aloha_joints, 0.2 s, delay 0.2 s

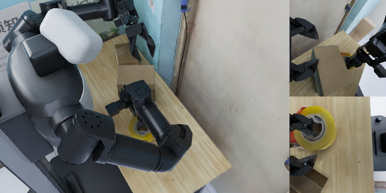R joints -59 -28 96 -108 41 -1 80, 302 -7 38, 6 0 -100, 6 100 0, 61. L joints -41 52 -39 -85 7 -31 -77, 453 155 239, -4 -72 -69, -68 53 -51, 60. Camera -31 -591 1217, 30 48 -82, 84 -54 0
[-0.720, 0.903, -0.676, -1.476, 0.130, -0.548, -1.351, 0.65, -1.038, -0.484, 1.669, -1.880, 0.711, -0.015, 1.401, 0.66]

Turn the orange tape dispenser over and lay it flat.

[-0.720, 0.903, -0.676, -1.476, 0.130, -0.548, -1.351, 0.65, -1.036, -0.481, 1.673, -1.866, 0.714, -0.021, 1.394, 0.64]
